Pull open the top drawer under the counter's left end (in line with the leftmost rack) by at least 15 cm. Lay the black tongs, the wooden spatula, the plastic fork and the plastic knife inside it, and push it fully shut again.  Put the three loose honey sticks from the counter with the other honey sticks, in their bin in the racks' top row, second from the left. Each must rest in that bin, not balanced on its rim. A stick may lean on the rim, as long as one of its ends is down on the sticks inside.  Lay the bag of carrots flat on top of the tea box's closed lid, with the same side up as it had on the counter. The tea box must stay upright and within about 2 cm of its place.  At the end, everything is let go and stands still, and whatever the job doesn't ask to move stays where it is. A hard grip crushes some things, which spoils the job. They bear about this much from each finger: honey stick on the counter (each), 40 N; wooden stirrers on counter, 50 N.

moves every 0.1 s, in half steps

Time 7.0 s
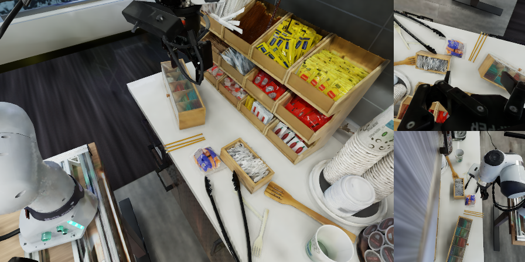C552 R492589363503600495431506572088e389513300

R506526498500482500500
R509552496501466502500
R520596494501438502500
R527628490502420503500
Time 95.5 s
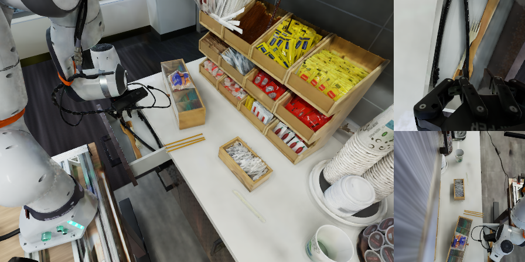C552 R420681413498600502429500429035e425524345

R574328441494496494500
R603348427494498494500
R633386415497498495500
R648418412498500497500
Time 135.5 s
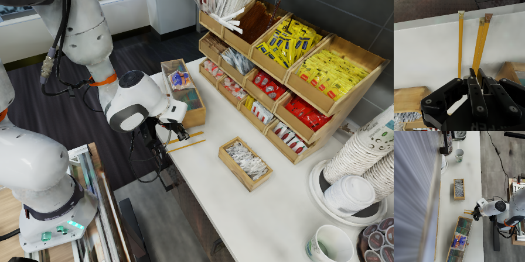C552 R489672379538591514463502593011e423522344

hold
hold
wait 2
R501472502504488495490
R501444502506476491490
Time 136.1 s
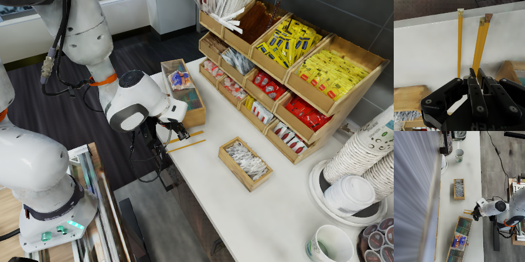C552 R490671380539591515461502592011e423522343

R506400506512456485490
R508360505516440480490
R516330511521450477490
R524314515523466476490
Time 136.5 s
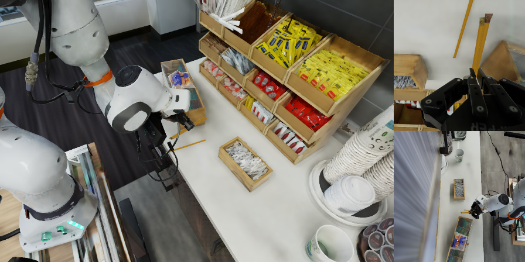C552 R495656382544585529442502582011e422517330

R532312534524480475490
R536322548525488477490
R543332556524492478490
R555338555521494477490
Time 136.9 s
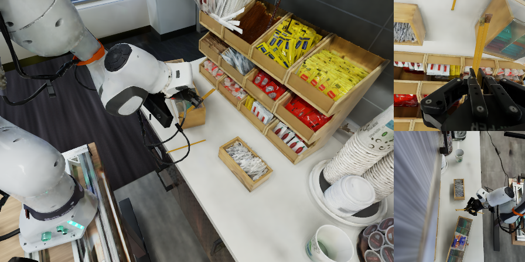C552 R503630390553574542438500579011e414512313

R565342556518496476490
R570344557518496476490
R571346559518498476490
R573348558518498476490
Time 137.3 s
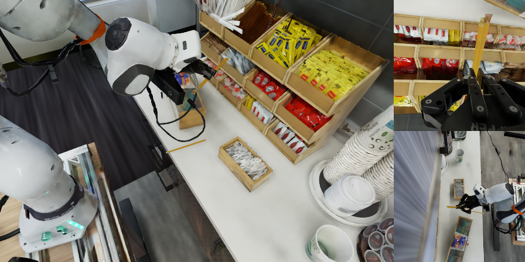C552 R514608399562561549438499578011e411512309

R575350561518498476490
R577350564519496474490
R579368568517496475490
R583388570516498478490
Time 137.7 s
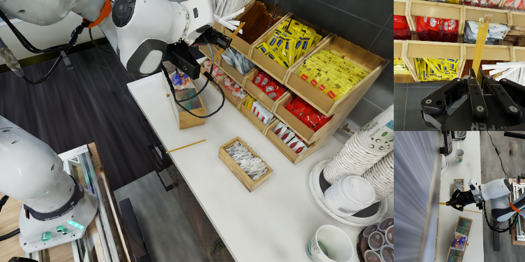C552 R525586408568548555437500578011e412512310

R580422572514500481490
R574444574511498484490
R567466571507498488490
R562476567503496493490
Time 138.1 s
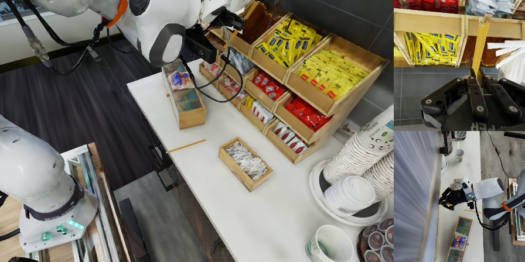C552 R534577416570541558436500577011e417513316

R556482561502496496490
R551486557
R549494550500496500490
R547498548
